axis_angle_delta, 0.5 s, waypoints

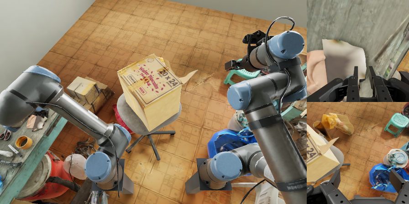R 368 -339 542, 47 1 -88, -1 -100 -1, 87. L 402 797 29, 0 0 -100, 4 -100 0, 21. Camera -162 19 1173, 50 2 -86, 0 -100 -2

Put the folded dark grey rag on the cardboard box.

left position: 0.2 0.1 -1.1; rotation: 0.02 -0.01 1.00 0.4; gripper: 2.1
